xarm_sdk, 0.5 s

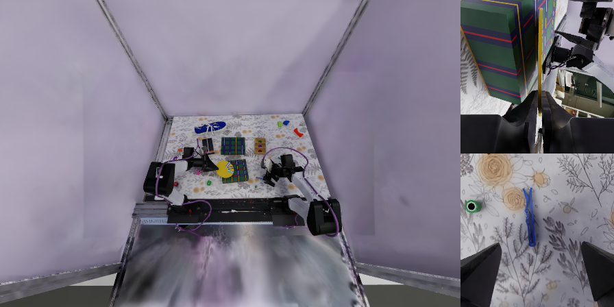R 191 -206 50, 27 62 -73, 93 -37 3, 83. L 230 114 93, 12 -94 -31, 4 -31 95, 3. Camera -169 10 958, 50 2 -86, 0 -100 -2
right.set_servo_cartesian([190.9, -205.6, 49.8, 177.7, -42.7, 69.8])
right.set_gripper_position(845)
left.set_servo_cartesian([229.9, 113.5, 92.8, 108.1, -0.1, 7.3])
left.set_gripper_position(29)

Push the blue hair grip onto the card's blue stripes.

right.set_servo_cartesian([182.1, -198.9, 48.2, 180.3, -44.7, 70.8])
right.set_gripper_position(849)
left.set_servo_cartesian([229.8, 113.5, 92.9, 108.1, 0.0, 7.4])
left.set_gripper_position(0)
